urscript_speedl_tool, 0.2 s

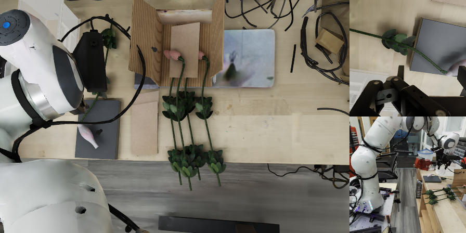R -355 721 157, -11 99 -9, 15 -8 -99, 76. Camera 865, -15 98 12, 99 15 0

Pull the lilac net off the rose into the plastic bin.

speedl(in_tool([0.002, 0.113, 0.018, -0.23, -0.16, 1.26]), a=5)
rq_move(0)
